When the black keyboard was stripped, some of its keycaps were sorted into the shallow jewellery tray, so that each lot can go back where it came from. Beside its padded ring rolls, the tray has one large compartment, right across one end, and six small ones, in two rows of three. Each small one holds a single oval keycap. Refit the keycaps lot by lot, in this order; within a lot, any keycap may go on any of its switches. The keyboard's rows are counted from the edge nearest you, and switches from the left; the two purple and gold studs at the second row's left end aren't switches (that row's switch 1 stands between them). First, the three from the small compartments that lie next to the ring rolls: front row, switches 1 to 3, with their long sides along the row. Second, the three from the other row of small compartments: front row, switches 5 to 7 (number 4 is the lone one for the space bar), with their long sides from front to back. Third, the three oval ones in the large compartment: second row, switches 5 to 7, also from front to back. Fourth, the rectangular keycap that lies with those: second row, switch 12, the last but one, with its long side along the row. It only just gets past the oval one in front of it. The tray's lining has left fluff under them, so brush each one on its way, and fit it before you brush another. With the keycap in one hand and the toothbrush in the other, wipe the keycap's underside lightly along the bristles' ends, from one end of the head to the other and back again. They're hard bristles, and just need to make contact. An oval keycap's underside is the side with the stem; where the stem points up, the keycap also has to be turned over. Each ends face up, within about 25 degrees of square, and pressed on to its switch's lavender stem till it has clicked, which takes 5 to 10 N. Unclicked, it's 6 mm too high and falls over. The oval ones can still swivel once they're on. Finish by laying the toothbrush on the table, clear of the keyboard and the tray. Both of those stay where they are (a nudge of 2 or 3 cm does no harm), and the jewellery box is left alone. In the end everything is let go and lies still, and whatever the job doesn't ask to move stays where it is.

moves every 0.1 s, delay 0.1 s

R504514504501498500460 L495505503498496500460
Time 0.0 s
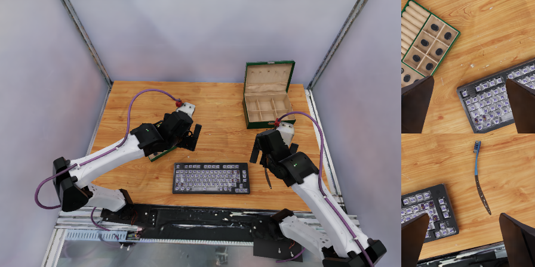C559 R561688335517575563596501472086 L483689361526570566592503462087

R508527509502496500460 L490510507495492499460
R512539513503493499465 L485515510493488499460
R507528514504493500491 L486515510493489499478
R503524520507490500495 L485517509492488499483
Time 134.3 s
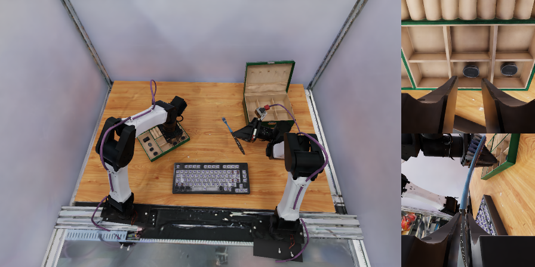C559 R535706373405498530507596529009 L465732380487597519583500555029

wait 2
L500504499
L500507499
L500508499
L501508500
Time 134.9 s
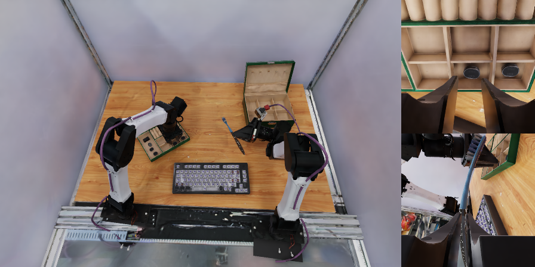C559 R535706373405498530507596529009 L465733380487597519584500555029

L502508501
L502508501
L501508501
L501507501
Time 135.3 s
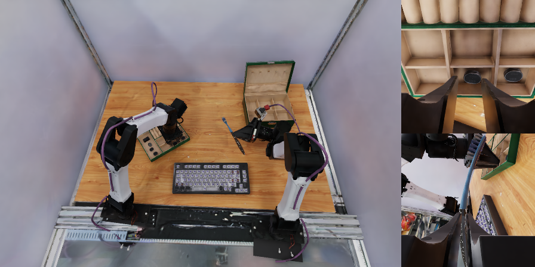C559 R535706373405498530507596529009 L465735379487597519584501555029

L502505501
L502503501
L501501501
hold
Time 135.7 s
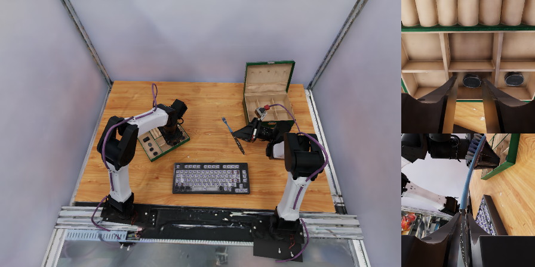C559 R535706373405498530507596529009 L465737380487597519584500555029

hold
hold
L501500500500500500471
L501500500500500500471
L501500500500500500482
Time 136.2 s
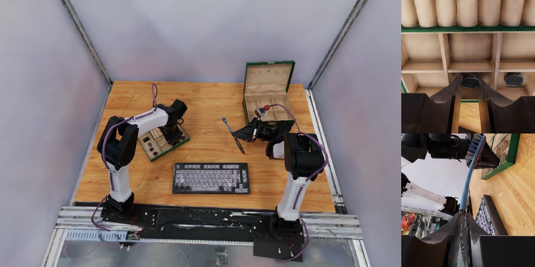C559 R535706373405498530507596529009 L465737380487597519584500555019

L501500500500500500482
L501500500500500500482
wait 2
R485497498499496500492 L500488500
R470494496499493500492 L500476500
R461492496498490500492 L500467500
R453498494499488500492 L504459502501503499490
R454505494500488500492 L506454501502506498490
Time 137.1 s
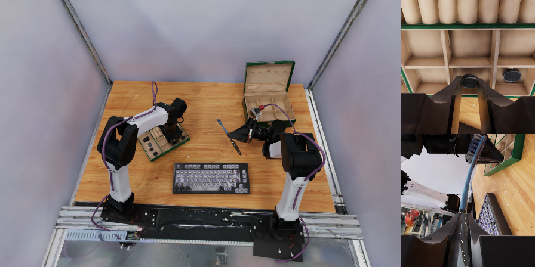C559 R528706372403498524505596527009 L465734380487597518584501555019

R459514495500490500492 L508453499502508497490
R472513497500494500492 L514455498504515495490
R483504499502497500492 L522457498505521493490
R493494502505499501492 L527461498506526492490
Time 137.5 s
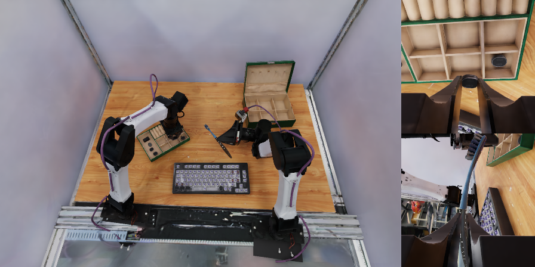C559 R517711369401499515502597522009 L467726381489597520587500548019

R496491503506500501492 L531463500506528491490
R496491503505499501492 L531464501507528490490
R496492502504499500492 L533463503508529489490
R496494502503499500492 L534462505509529487490
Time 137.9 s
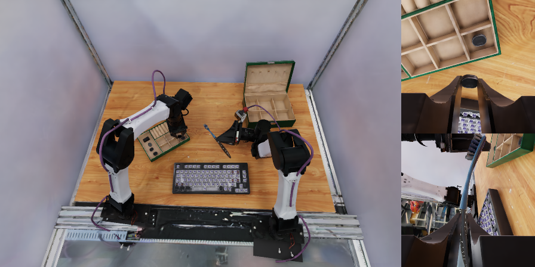C559 R517710370401498515502597524009 L474721380499597523596495526019

R496496500 L536460507510530486490
R497497499 L537460508511530486490
R498498499 L537459507511530486490
R499498500 L538460506511530486490
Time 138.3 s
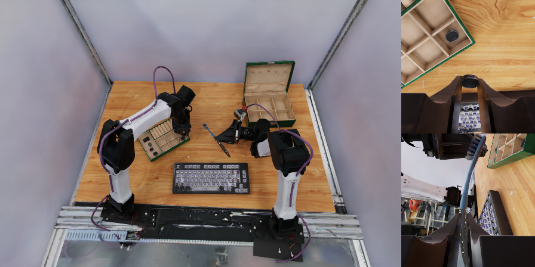C559 R516710370401498514502597526009 L482716381513596524599487500019

R500498500 L538461506511530486490
R500498500 L538463506510530486490
R500498500 L538465505510531487490
R500498500 L537469505509529487490
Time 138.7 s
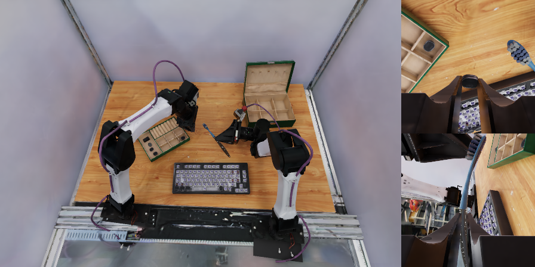C559 R516710370401498514502597525009 L490709382528593526594479473019

R500497500 L534475503507527489490
R500497500 L529480501505523490490
R500497500 L522483501504517492490
R500497500 L519483499503515493490
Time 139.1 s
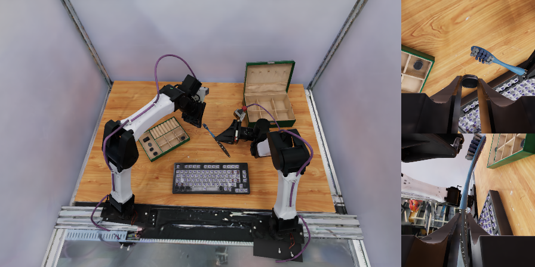C559 R516710370401498514502597525009 L497704384540589523584474452019

L517483498503513493490
L518483498503513493490
L517484497502513494490
L517484497502513494490
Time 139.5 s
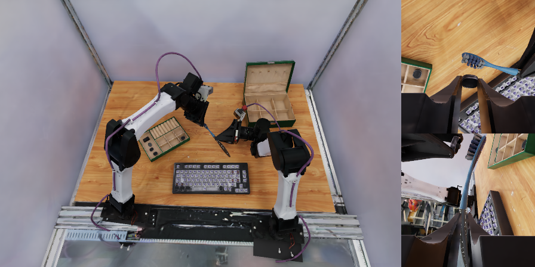C559 R516709370401498514502596526009 L500703385544587521578473444019

L517484497502512494490
L513486495502510494490
L510487495501508495490
L509487496501506495490
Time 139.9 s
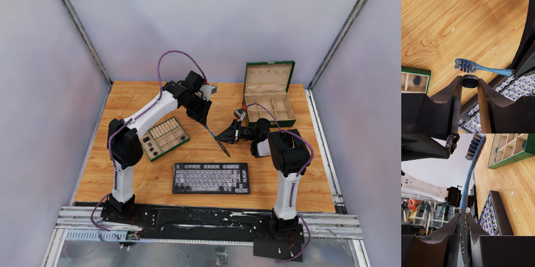C559 R516709370401498514502596526009 L502701385547586518573473438019

L508488496501504495490
L508488497501504495490
L508488497501503495490
L507489498501503496490
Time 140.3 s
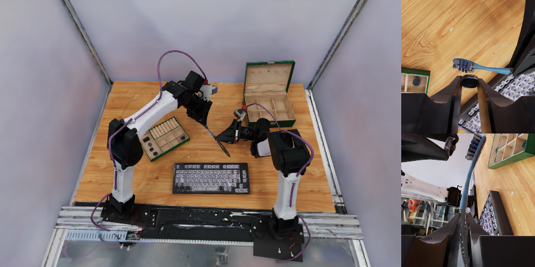C559 R516709370401498514502596526009 L503701384548586517572472436019

L506490499501502496490
L504492500501501497490
L501495500
L500497500
